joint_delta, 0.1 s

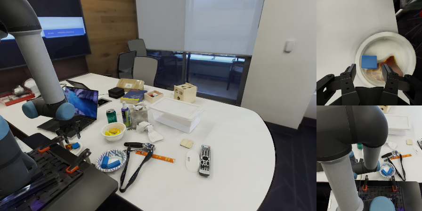R joints -169 -58 145 -175 -94 115, 311 178 71, -2 -8 -100, -97 24 0, 50. Camera -52 -639 641, 75 48 -45, 52 -85 -4

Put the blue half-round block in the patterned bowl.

R514524485505480528501
